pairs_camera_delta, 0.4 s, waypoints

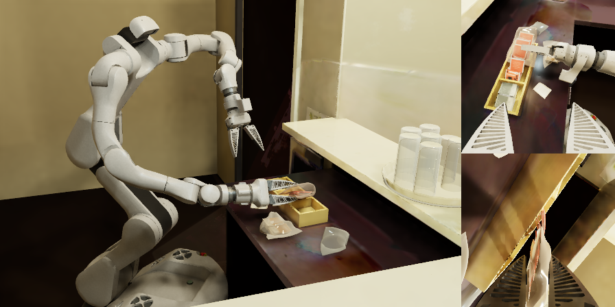R 239 144 1852, 96 -2 28, -10 -96 27, 43. L 71 -6 1986, 28 95 -12, -84 19 -50, 119. Camera 870, 0 -94 -34

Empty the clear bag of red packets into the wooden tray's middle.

R: position x=-2 y=-13 z=+2 rotation rx=-7.1 ry=+0.1 rz=-2.5 grip=-3 | L: position x=+1 y=+0 z=+0 rotation rx=-0.2 ry=+0.1 rz=-0.1 grip=+1
